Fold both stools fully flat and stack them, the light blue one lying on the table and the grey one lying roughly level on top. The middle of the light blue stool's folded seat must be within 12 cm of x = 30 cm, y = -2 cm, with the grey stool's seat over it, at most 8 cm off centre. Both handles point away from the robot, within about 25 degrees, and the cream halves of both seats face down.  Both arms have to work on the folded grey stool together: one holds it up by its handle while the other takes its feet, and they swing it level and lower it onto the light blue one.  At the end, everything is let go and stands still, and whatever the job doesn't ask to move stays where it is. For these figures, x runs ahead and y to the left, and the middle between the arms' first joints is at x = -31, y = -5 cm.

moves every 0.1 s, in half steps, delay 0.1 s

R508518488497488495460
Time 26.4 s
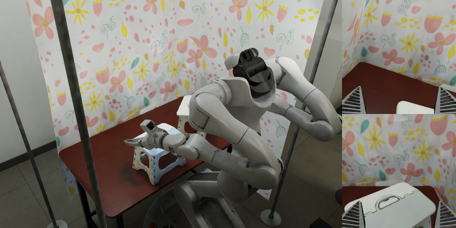C534 R560718617439536570576502565119e649676481 L459719533440537571565470570119e576676419

R516538478494476487460
R525562462490464480475
R531574453489458477500
R526582454489454477500
R520584458487452477500
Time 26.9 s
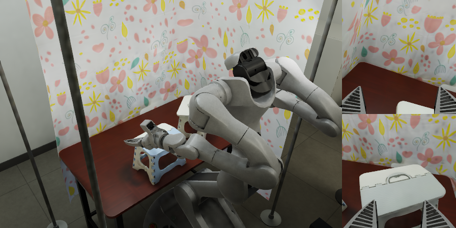C534 R566732608427551546552497585075e659679493 L459719533440537571565470570119e576676419

R503586472489452477500
R489588482489452477500
R481576494492458480500
R479564506496466482500
R480546504498476489500
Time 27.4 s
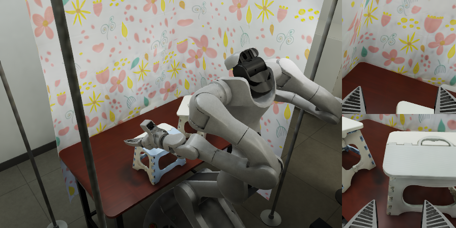C534 R565751603427566515520500598075e671686517 L459719533440537571565470570119e576676419

R485530506499484491500
R492514504499492496500e504502537
R497504503
hold
hold
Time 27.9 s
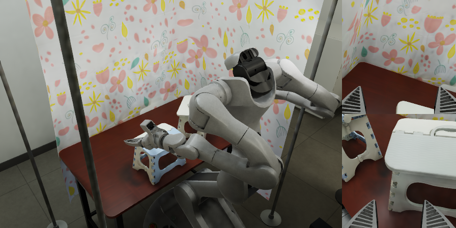C534 R562756604429570507510501599075e672689530 L459719533440537571565470570119e576676419

hold
R482512502
R463522502
R444532509
R434542514
R442540516
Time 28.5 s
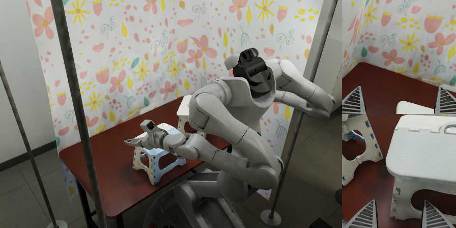C534 R554762602429570506510502599075e669692533 L459719533440537571565470570119e576676419

R454534518
R470524515
R478516514
R490508509
R498504506
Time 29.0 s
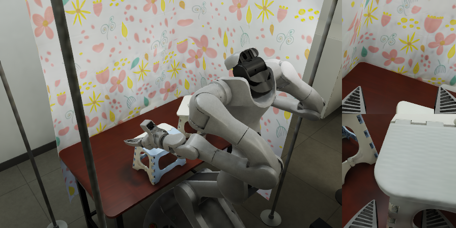C534 R545769604429570507510501599075e664698539 L459719533440537571565470570119e576676419

R501502504
hold
R499500502500498500460
R499502502500498500460
R500500500500500500470
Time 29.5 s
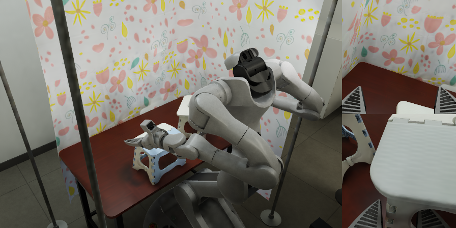C534 R545770605429570506510501600049e663698539 L459719533440537571565470570119e576676419

R500500500500500500480
R500500500500500500480
R500500500500500500480
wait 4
R481492513500508500490
R463486528500516500490
R440482545502528501490
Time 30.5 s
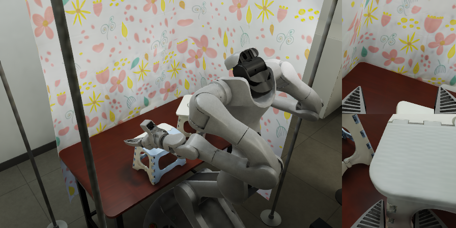C534 R543770606430571509514501599049e661700539 L459719533440537571565470570119e576676419

R422478556501534503490
R412476561501534504490
R412476567503536505490
R411478565503536503490
R412484561501536504490
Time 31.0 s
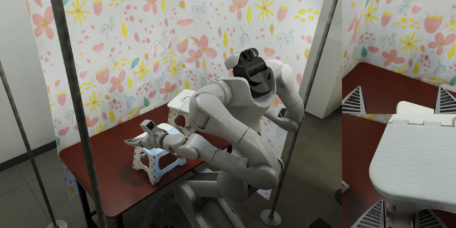C534 R525768620437571531544500590049e635713538 L459719533440537571565470570119e576676419

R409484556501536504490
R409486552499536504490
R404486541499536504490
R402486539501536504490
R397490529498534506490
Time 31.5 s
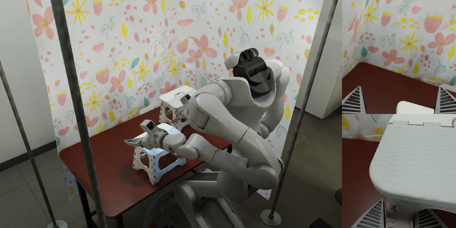C534 R507768631448571549568499573049e604717533 L459719533440537571565470570119e576676419

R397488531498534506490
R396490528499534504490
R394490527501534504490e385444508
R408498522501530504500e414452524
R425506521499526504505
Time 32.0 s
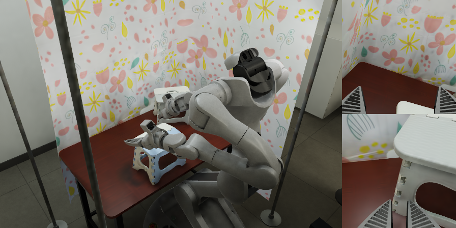C534 R484768639466570563588500547026e573705530 L459719533440537571565470570119e576676419

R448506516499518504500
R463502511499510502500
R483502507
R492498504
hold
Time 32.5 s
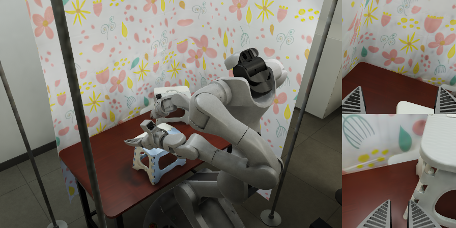C534 R476769641471570566592500540027e565701534 L459719533440537571565470570119e576676419

hold
hold
R520488479503498505540
R543472462506492506540
R590484459511482510540
R627496473517476512524e698588470
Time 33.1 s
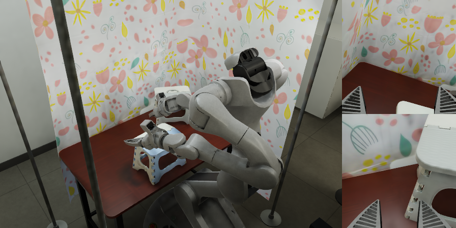C534 R482762638462564567589505545072e579706529 L459719533440537571565470570119e576676419

R651512485519474513514e733574486
R654512499521472511505
R652512505523470514500
R647510503523468514500
R640512516525466515500
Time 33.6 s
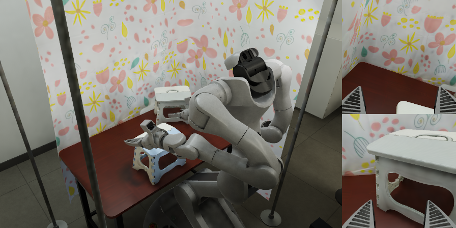C534 R516761639437543565574507567085e625715527 L459719533440537571565470570119e576676419

R630514529526464517500
R609518535522468516500
R588514538519474513500
R557508530514482509500
R538502525510488508500
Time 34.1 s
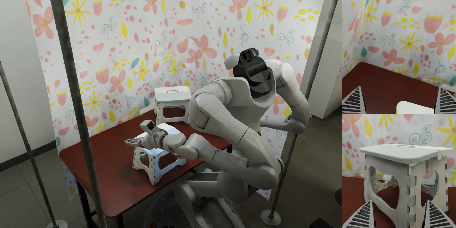C534 R539762647418522553554502584085e647709533 L459719533440537571565470570119e576676419

R516498514505494504500
R508498509
R501496503
hold
Re493504496
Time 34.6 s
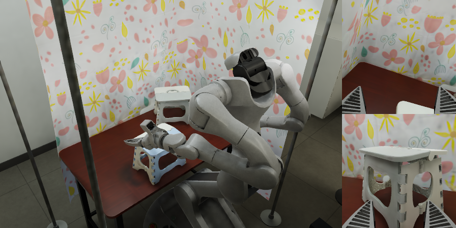C534 R541762649416520551552501585085e647710536 L459719533440537571565470570119e576676419

Re494504494
hold
hold
hold
R484506509
R470510521
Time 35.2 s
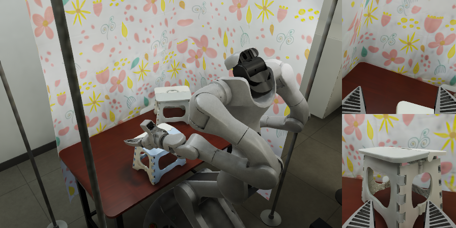C534 R541762650416519551552501585085e645710536 L459719533440537571565470570119e576676419

R451516532500498500500
R442518542
R444514540500496500500
R451510534
R467508523
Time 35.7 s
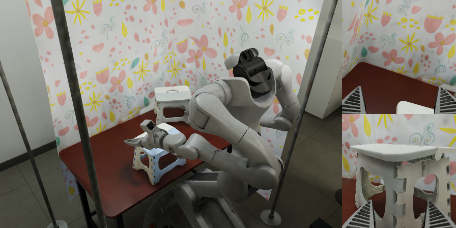C534 R529766659415520549551501586085e636714545 L459719533440537571565470570119e576676419

R477506513
R488506504
R494506500
R497506497
R497504495
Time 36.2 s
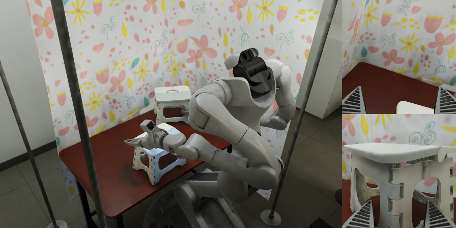C534 R526766661415519550551501586085e632715548 L459719533440537571565470570119e576676419

R497504495
R497504495
R497504495
hold
hold
hold
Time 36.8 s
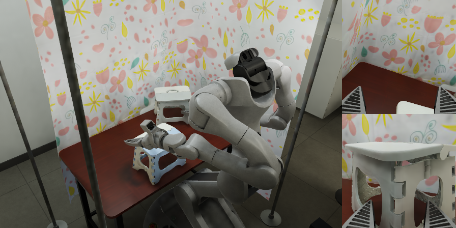C534 R526767660415520549550501586085e632715548 L459719533440537571565470570119e576676419

R500500500500498500460
R500500500500498500460
R501498503500500500460
R501498503500502500460
R502498501500500500460
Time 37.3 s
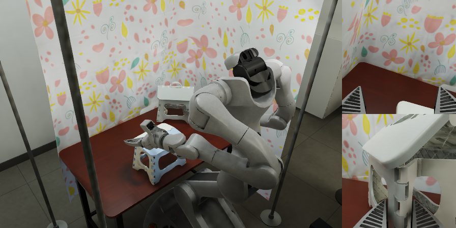C534 R526767660415520549550501587021e632715548 L459719533440537571565470570119e576676419

R501500498500500500480
R501500498500500500480
R502500501500500500480
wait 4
R500500500500500500514
R500500500500500500508
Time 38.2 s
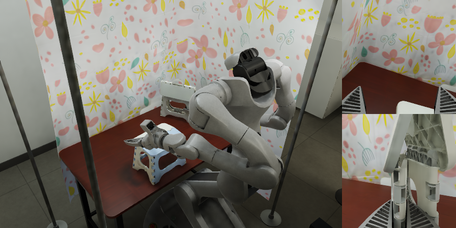C534 R526767660415520549550501587021e632715548 L459719533440537571565470570119e576676419

R500500500500500500507
hold
hold
hold
R518496489
R536492481
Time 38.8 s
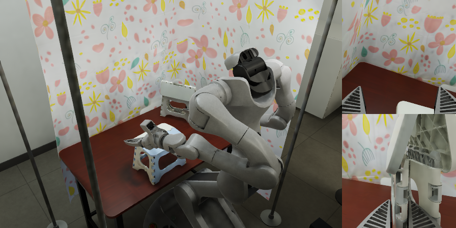C534 R527766660415520549550501587027e634715546 L459719533440537571565470570119e576676419

R558490467500502500500
R569488458500504500500
R565492458
R555494464
R540496475499502497500
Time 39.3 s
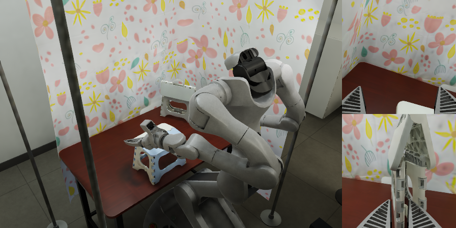C534 R539763653416519550551501586027e643712539 L459719533440537571565470570119e576676419

R527498482
R513500492
R507502498
R503502503
R503502503
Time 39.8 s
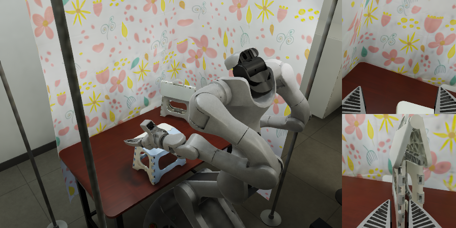C534 R544762649416520551552501586027e647709535 L459719533440537571565470570119e576676419

R503500503
R503500503
hold
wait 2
R496500482500496500540 L503498503492504510460
R492500461500492500540 L505496504487508521460
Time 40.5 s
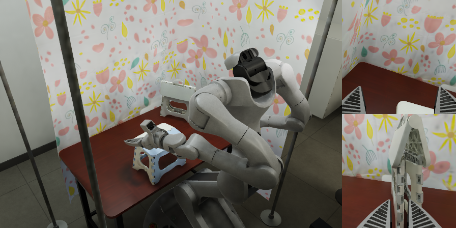C534 R544762649416520551552501586042e648709535 L459719533440537571566473570100e574675417

R487500432500486500540 L510496508481512532460e446476435
R483502414500482500525 L514496509475514538460e434476431
R483504408500480500515 L521494513471516541461
R483504408500480500505 L519494513474516540486
R483502408500480500500 L517494512474516540500
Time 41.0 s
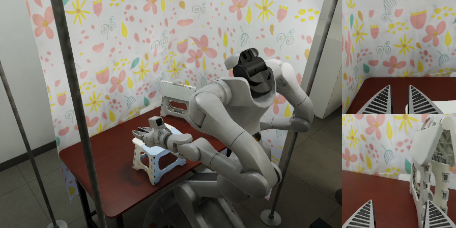C534 R541762632410520539540501592085e652706531 L461717535436532570576511564027e564672407

R483502408500480500500 L517494512473516542500
R483502408500482500500 L517494512474516540500
R483502408500482500500 L519496513474516540500
R483502406500480500500 L517494512474516540500
R485502408500480500500 L517494512474516540500
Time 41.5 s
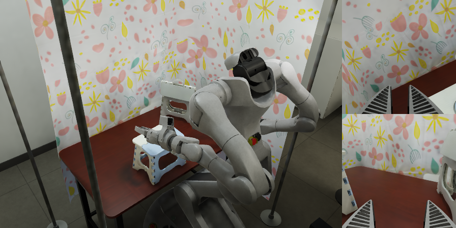C534 R537762611405520525526501597085e657703527 L464714538435525572571552547027e554671401

R485500408500480500500 L517496512474516540500
R485500408500480500500 L516500510472514539500
R483500408500480500500 L514498509471514541500e477504494
R485500408500480500500 L511496510473514542500
R485500408500480500500e504494482 L513498511474514540500
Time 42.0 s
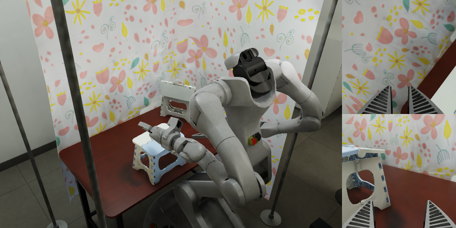C534 R533762590402520510510501599085e659700525 L467712540437519575550584521027e546671399

R485500408500482500500e502494482 L512498508474514540500
R483500408499482502500 L512498508474514540500
R485500406499480502500 L514500509472514539500
R488500422500484500500 L512500508476512534500
R491500434500486500500 L508500507480510527500
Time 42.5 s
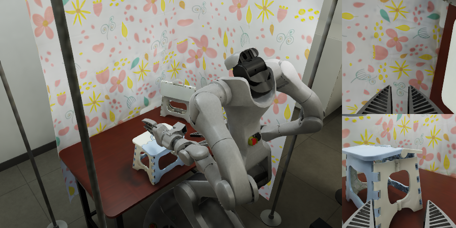C534 R530762570402520495495501600085e660699522 L471710543440514579519598496027e540671398

R492498449500490500500 L505500504485506518500
R493500464502492501500 L503500503491504514500
R497500478 L500500500496502507500
R498500489
R498500493
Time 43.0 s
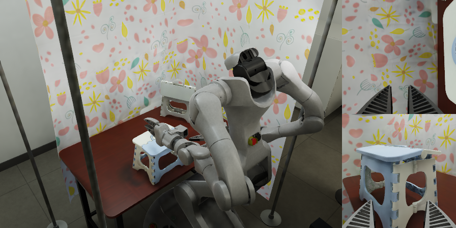C534 R529762564402520491491500600085e661698521 L472710544442514580508599489027e538671397

R499500491
R499500491
R498502493
R498500493
hold
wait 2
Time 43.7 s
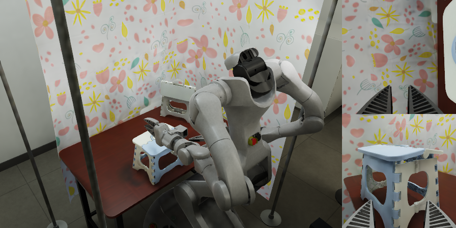C534 R529762563402520490490500600085e660699521 L472710544442514580508599488027e538671397

R480504497
R461506495
R437512498
R423514497
R428512501
R440510503
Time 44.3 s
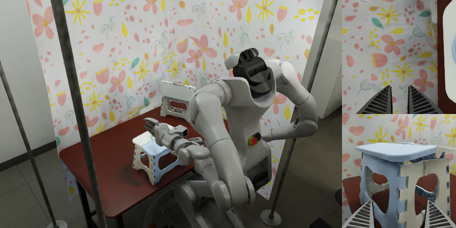C534 R515765559403519489489500599085e654703521 L472710544442514580508599488027e538671397

R458508505
R471504505
R485504506
R494504504
R500504506
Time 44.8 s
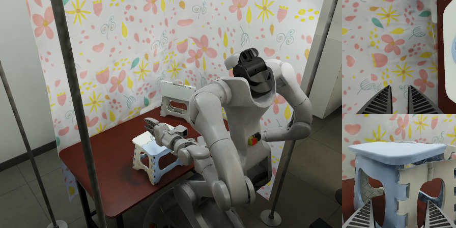C534 R509766559402519490489500599085e649706521 L472710544442514580508599488027e538671397

R501502504
R499502504
R499502504
hold
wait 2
R500500500498500499460
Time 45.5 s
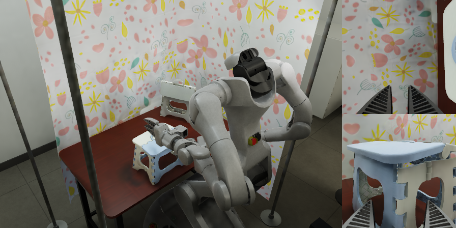C534 R509766559402519490490500599085e649707522 L472710544442514580508599488027e538671397

R500500500498500499460
R500498500498500499460
R500496500500500500460
R500498500500500500461
R501498503500500500478
